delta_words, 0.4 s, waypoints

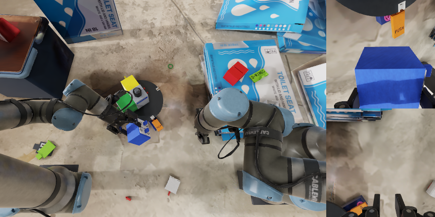R 148 654 135, -1 100 0, 10 0 -100, 23. L -126 751 155, 66 66 -35, 75 -54 38, 79. Camera 945, 1 94 33, 100 -1 0

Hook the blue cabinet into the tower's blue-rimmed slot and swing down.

R right 0 close 1 L right 46 down 3 near 7 tipnear 1 cw 1 tipright 2 close 40
